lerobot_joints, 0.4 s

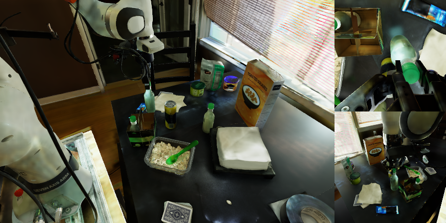R joints 2 -3 24 -144 3 140 58, 408 203 235, -2 1 -100, 54 84 0, 25. Camera 153 -392 625, 39 65 -65, 84 -53 -4
{"j1.pos": 2.2, "j2.pos": -3.5, "j3.pos": 24.2, "j4.pos": -144.2, "j5.pos": 2.6, "j6.pos": 140.3, "j7.pos": 57.9, "grip.pos": 28}

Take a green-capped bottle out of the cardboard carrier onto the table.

{"j1.pos": 2.0, "j2.pos": 7.3, "j3.pos": 23.6, "j4.pos": -142.9, "j5.pos": -6.4, "j6.pos": 149.4, "j7.pos": 65.1, "grip.pos": 0}
